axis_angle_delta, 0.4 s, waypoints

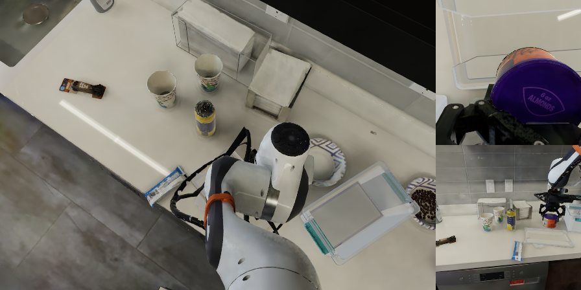R 522 47 92, -1 0 -100, 57 82 0, 84. Camera 298 95 959, 31 11 -94, 35 -94 1

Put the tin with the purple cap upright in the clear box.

position: -0.3 -7.6 9.2; rotation: -0.02 -0.01 -1.00 25.8; gripper: 4.5
